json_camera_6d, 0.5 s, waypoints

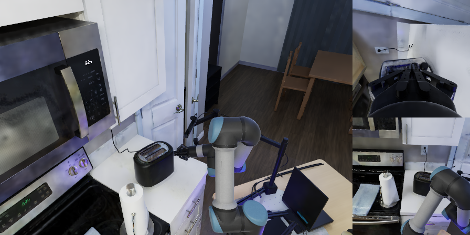R -12 231 1490, -93 14 33, 30 82 49, 1. Camera 1121, 0 -83 -56
{"arm": {"position": [-0.012, 0.231, 1.490], "rotation": [0.200, -0.557, 0.806, 0.300, 0.818, 0.490], "gripper": 0.001}}

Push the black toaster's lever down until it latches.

{"arm": {"position": [-0.013, 0.237, 1.491], "rotation": [0.199, -0.551, 0.811, 0.304, 0.821, 0.483], "gripper": 0.001}}
